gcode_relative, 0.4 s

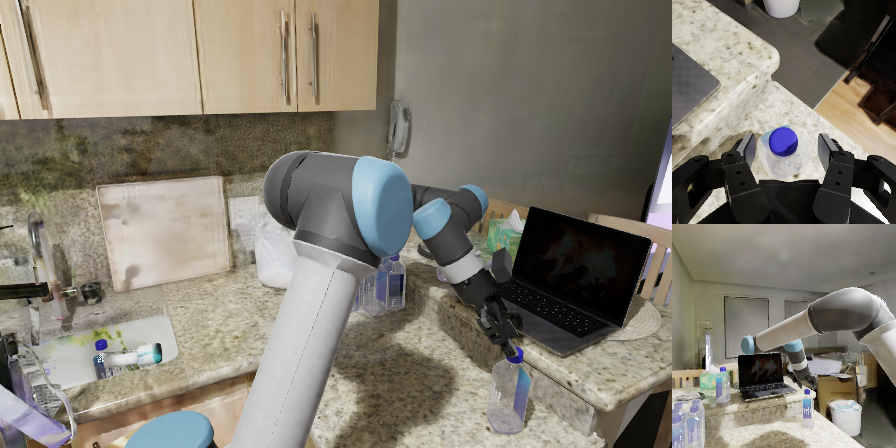R 565 -236 417, 21 -55 -81, -93 -36 0, 56. Camera -174 -468 882, 70 65 -31, 68 -73 0

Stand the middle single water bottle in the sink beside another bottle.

G91 G1 X1.7 Y-2.7 Z-6.8 A0.0 B-0.1 C-0.9 S56.5
